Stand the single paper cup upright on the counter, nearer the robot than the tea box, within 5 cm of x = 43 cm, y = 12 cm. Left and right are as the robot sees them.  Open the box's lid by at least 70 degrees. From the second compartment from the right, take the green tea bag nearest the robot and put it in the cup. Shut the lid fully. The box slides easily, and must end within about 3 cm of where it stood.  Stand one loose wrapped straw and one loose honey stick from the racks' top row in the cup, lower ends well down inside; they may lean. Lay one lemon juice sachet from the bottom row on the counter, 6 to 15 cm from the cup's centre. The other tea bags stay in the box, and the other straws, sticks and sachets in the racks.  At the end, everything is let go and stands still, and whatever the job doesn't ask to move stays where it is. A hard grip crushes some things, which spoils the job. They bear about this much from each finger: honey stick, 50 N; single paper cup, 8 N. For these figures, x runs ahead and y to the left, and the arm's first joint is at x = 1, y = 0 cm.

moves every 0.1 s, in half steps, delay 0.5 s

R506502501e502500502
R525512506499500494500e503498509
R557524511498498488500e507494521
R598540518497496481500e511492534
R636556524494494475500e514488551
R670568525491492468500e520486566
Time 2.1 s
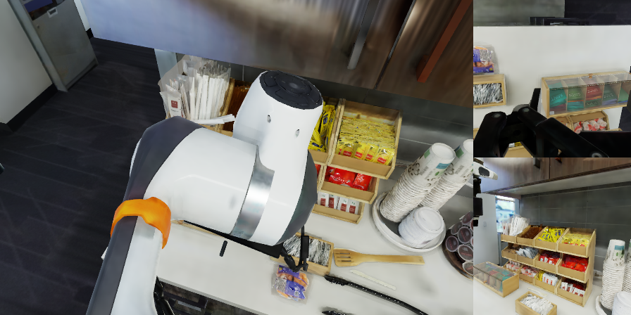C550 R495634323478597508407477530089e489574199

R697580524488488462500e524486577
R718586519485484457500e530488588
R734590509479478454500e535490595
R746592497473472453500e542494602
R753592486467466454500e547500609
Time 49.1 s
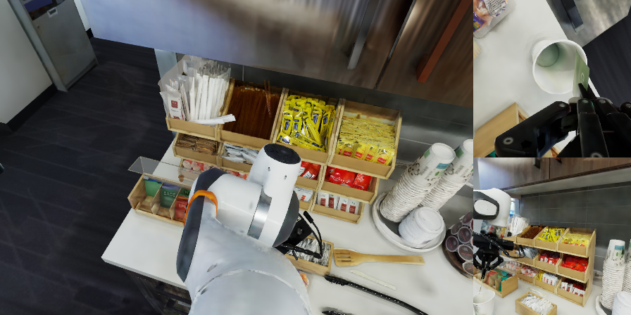C550 R503688326480597484425475439001e497571229

R509504506
R504502503
hold
hold
hold
hold
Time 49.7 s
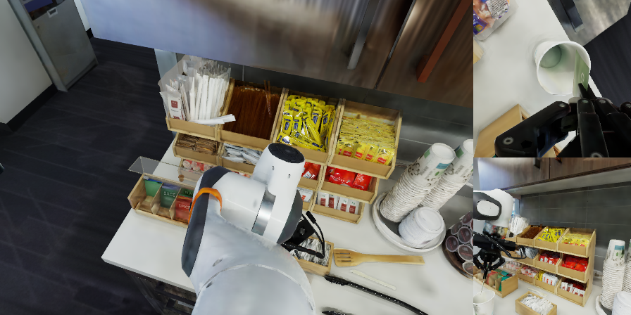C550 R505688326479597484424474440001e497571231

R500520500
R502542500
R502568500
R502586502
R502596502
R499592504
R497572504
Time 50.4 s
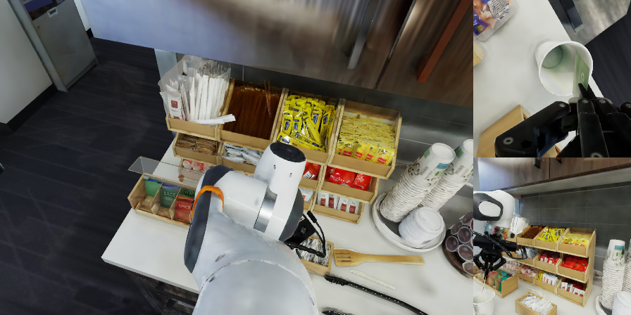C550 R505689327479596483424473440001e498572233

R497560506
R495550505506498501499
R495544505506498501499
R495538503506498499499
R495532503506498499499
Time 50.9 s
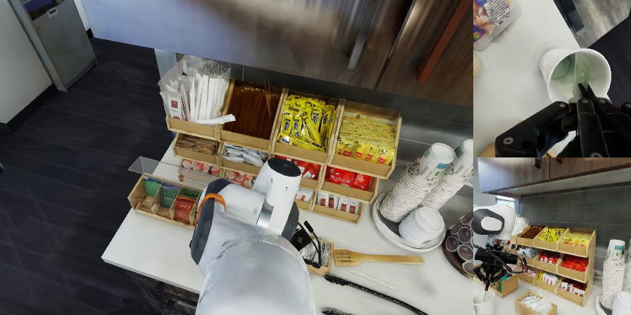C550 R506704326480596481424472442001e499573240

R495530503506498499499
R493528503506498499499
R493528503508498501499
R493528503508498501499
R494524501506498501499
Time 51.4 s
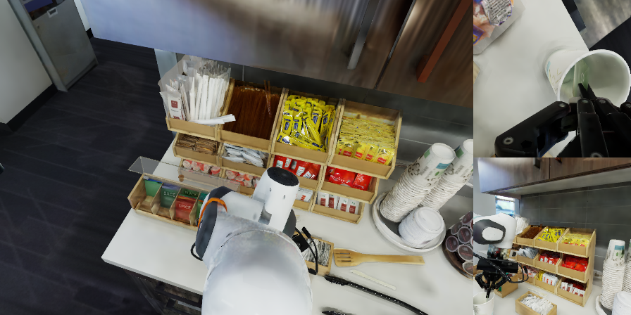C550 R506711327480596481424472442001e500575245

R494518501506498499499
R496514501506500499499
R495510503506500499499
R494508501506500499499
R494508501506498499499
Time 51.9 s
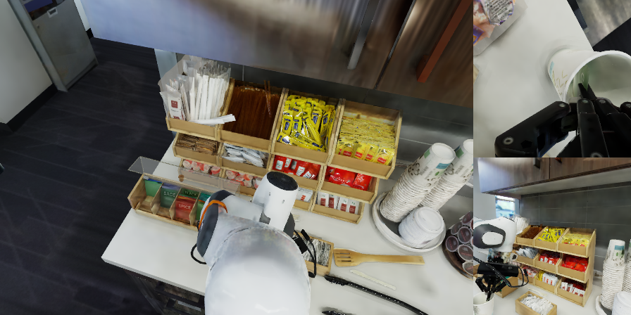C550 R506714327479596481424472441001e500576247

R494508499
R494504499
hold
hold
R500496500
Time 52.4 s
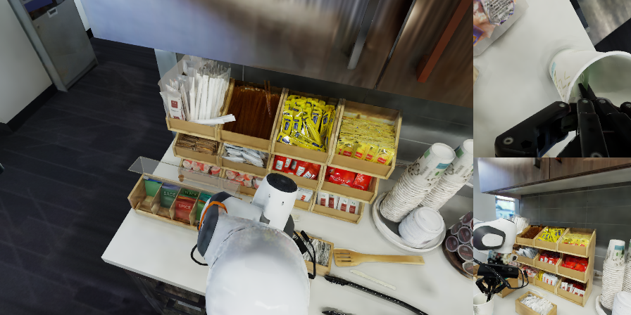C550 R506715327480596482424473441001e500576248

R502496500
R502496500
R500496500
R500496498
hold
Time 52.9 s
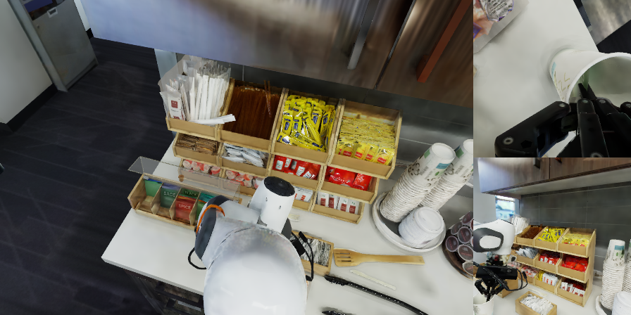C550 R505716327480597484424474440001e500576248

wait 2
R500500498500502500514
R502498498500502500513
R502498500500502500511
hold
R509470506
R515442508
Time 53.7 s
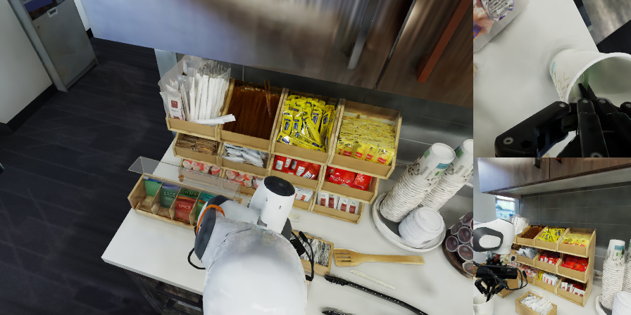C550 R505716327480597484424474440003e500576247

R507410519500508498526
R500386528503516496526
R477376541505530493522
R458376548508540489513
R439382551508546487505
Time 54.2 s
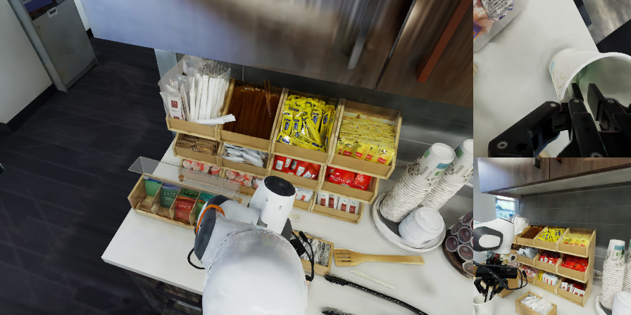C550 R505714328480597485424475440014e499575245

R431388554508550487500
R428402559508552487500
R430412568508552487500
R436436573508548487500
R441456580508542487500
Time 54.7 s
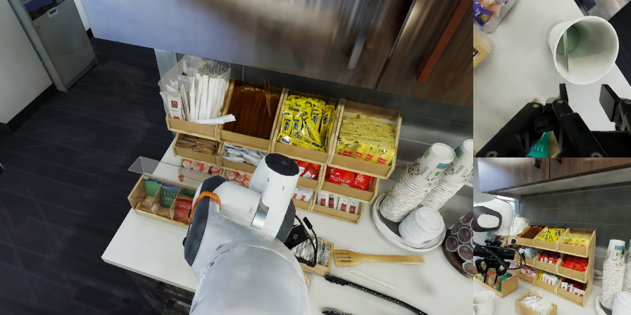C550 R501693336481598496414481453040e497572235

R444472584508540487500
R463490565504528490500
R462498571504526490500
R459504578504526490500
R449502591506530491500
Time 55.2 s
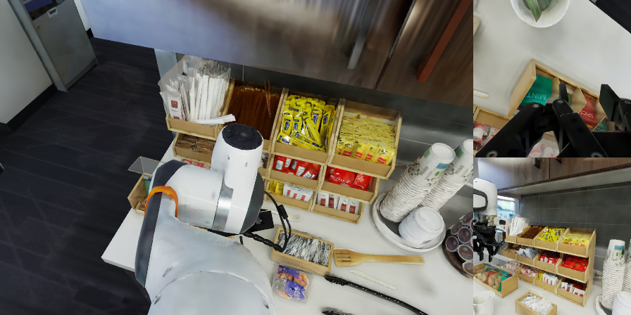C550 R487676347486599508403488480040e494571229

R455504580503524492500
R450504583505526493500
R450504587506528491500
R445502590506530491500
R451504579505524493500
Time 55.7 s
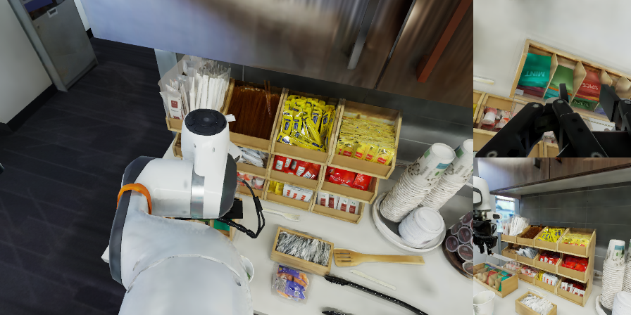C550 R478673356493599515400493498040e492572233

R455506576505522493500
R465508569503520494500
R469506564503518494500
R472508558503516494500
R478508549501514494500
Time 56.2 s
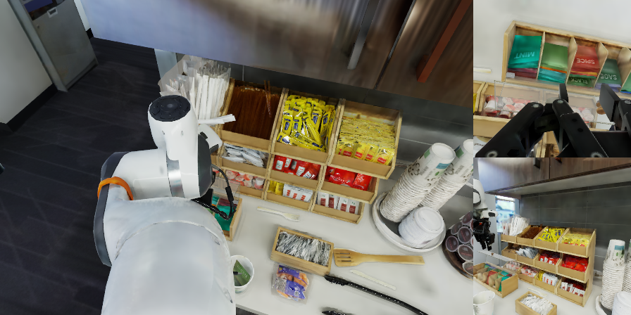C550 R468671368499598519401496513040e491574241

R481508542501512494500
R484508536499510494500
R487508532499510494500
R487510530497510493500
R487510528497510493500
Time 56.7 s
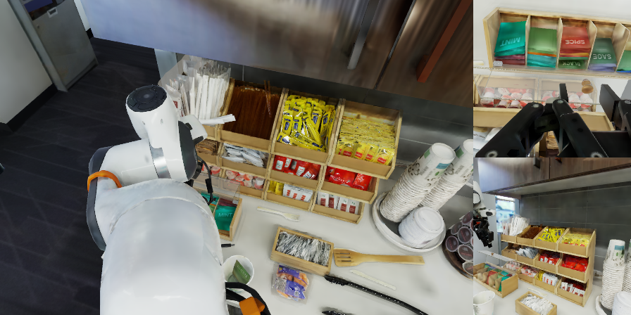C550 R463670376503597523403497523040e490576248

R490510525497508493500
R495512521497506495500
R499512516495504495500
R502512514495504495500
R502512512495504495500
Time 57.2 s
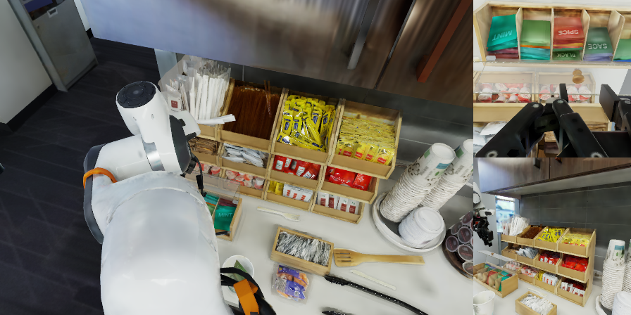C550 R460670379504597525404497528040e489577251

R502512511497504495500
R500510510
R499508508
R499504504
hold
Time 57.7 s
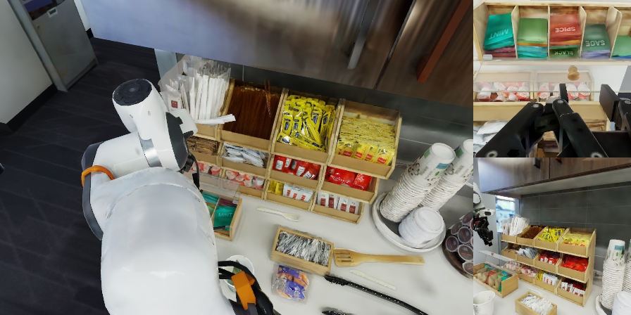C550 R459670381505597524404498529040e489578253

hold
R500496498
R501498496
R501498496
R501498496
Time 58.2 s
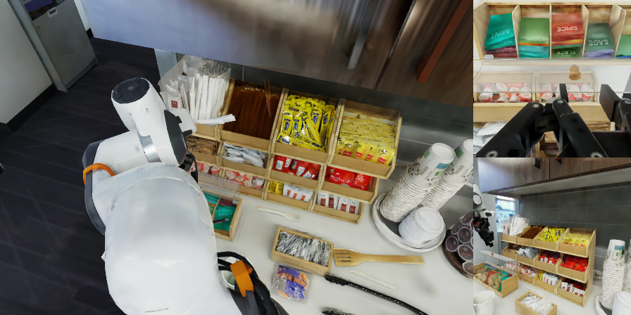C550 R459671382507597523405500531040e489579256

R501498496
R501498496
R501498496
R501498496
R501498496
R501498496
R503500496
R503500496
R501502496
R501502496
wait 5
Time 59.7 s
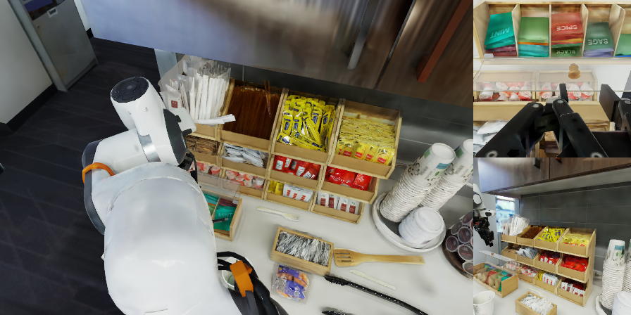C550 R459671382507597523405500530040e489579255

R505528509
R508558515500498500500
R509572522
R507578530
R503570533
R501558533
R500536528
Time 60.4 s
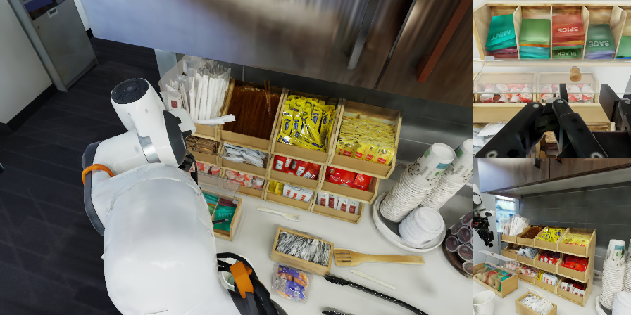C550 R459672381507597522405500530040e489579256

R498520524
R498510522
R499504520
R499504520504500501460
R499506518504500501460
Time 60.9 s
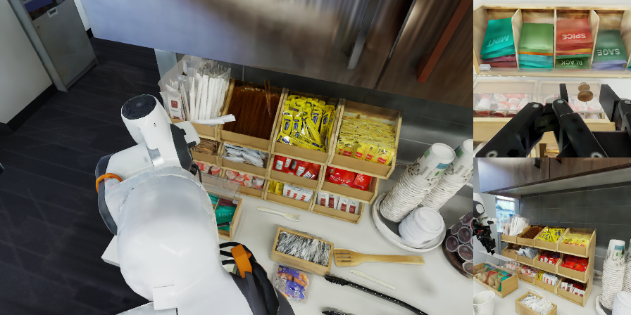C550 R461684383508597521405501530040e489581260

R500506514502500500464
R498506512500500500473
R501502506500500500482
R501502504498500500484
R502502502498500500484
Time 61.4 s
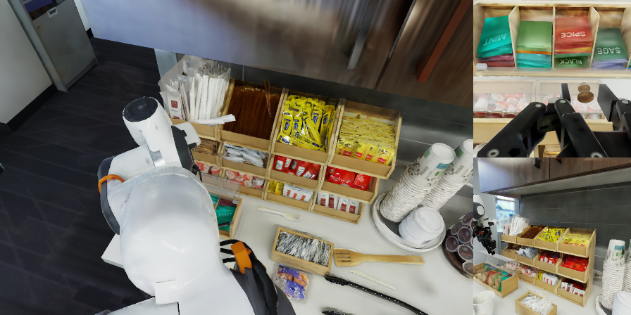C550 R461685384508597523404500530027e489582261

R502502502498500500484
hold
hold
hold
R501502496
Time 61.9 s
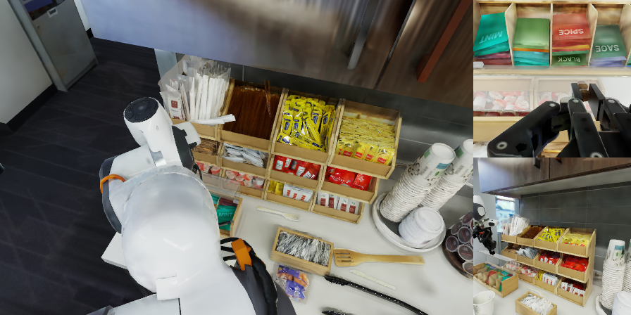C550 R460685385507597523404500530015e489582262

R501502496
R501502496
R497506483
R493510468
R486518451
R481526432
R475540415
R471554400
R469570392
R469584392
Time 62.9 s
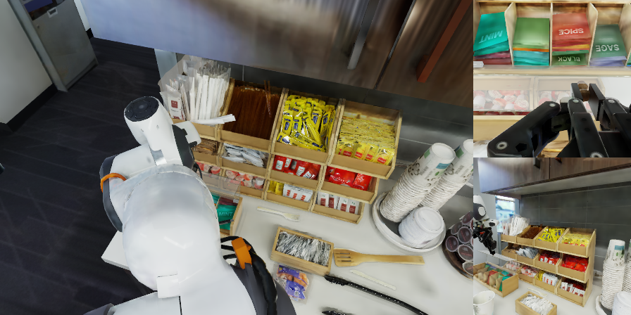C550 R460685386507597523405500530015e489582262

R471596400
R475604413
R481604430
R487602445
R492598462
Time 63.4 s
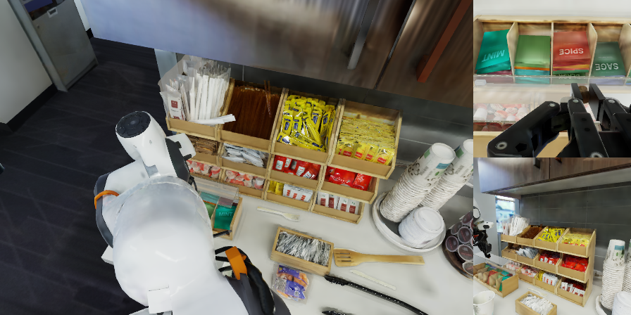C550 R458690377508597523404501530016e488581258

R496594475
R500586486
R503578494
R506566501
R508556503
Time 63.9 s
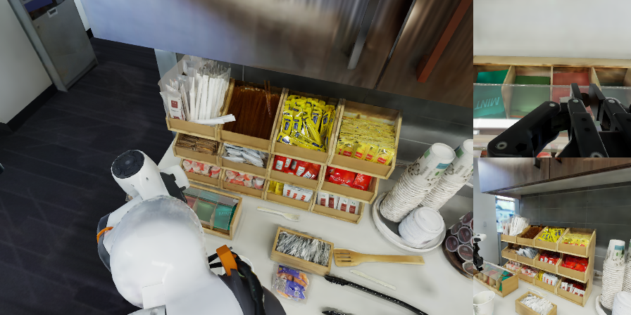C550 R454707365508597522404502529016e487581259

R506536501
R504526501
R504518499
R506516501
R506518501
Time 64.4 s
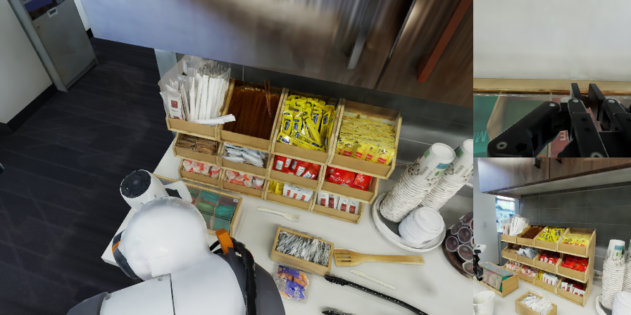C550 R454722365508597522404501529016e486586267

R508518503
R507520505
R508514503
R507512505
R507512507
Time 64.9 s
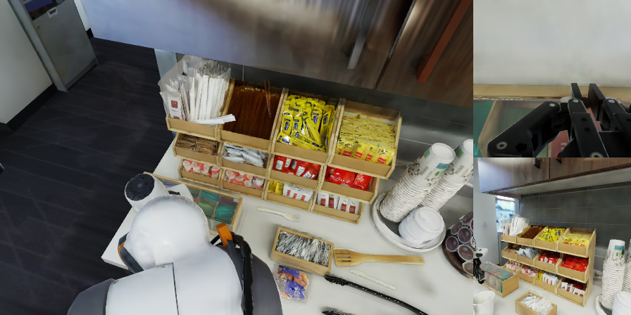C550 R454726366508597522404501529016e486589271

R507512505
R507514507
R507514505
R505514505
R504514503
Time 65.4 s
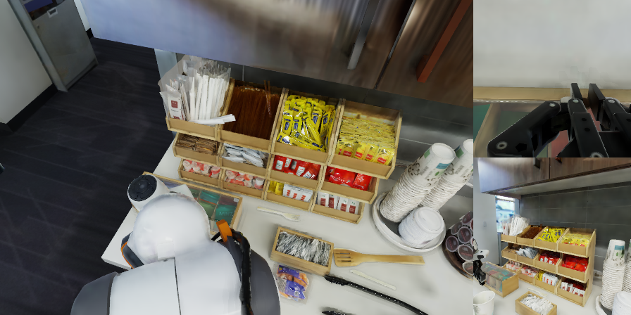C550 R455729367508597522404501529016e485590272

R504514501
R504514501
R504514501
R504514501
R504514501
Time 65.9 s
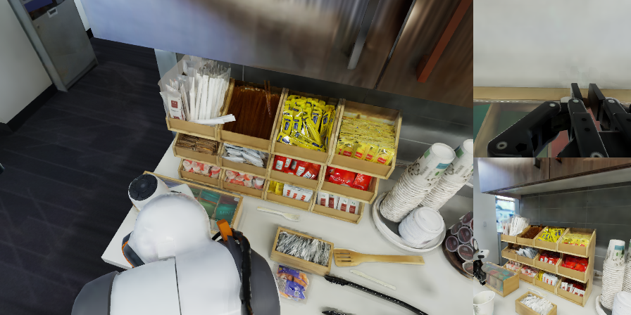C550 R455729368508597522404501529015e485591273

R504514501502502502534
R504514501502502502534
R504512501502502502534
R498502502504500503525
R489466490504500501516
R487436478504500501508
R502400472506500499500
R520374465508500499500
R555360462511500498500
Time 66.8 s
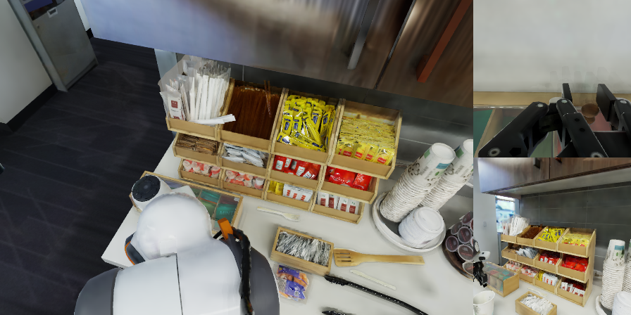C550 R457732368508597521405501530042e485591273

R581356462513500496500
R601384466511498496500
R606414472509498495500
R601440478509498497500
R595462487508496499500
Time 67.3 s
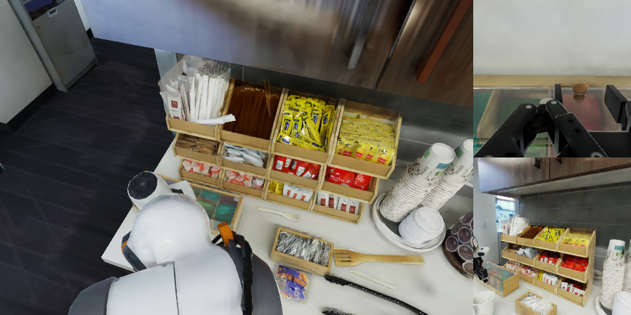C550 R456722370507596526404499529050e486588269

R590474494508496501500
R591480498508496501500
R564484494506496501500
R561484496506496501500
R563484500508496501500
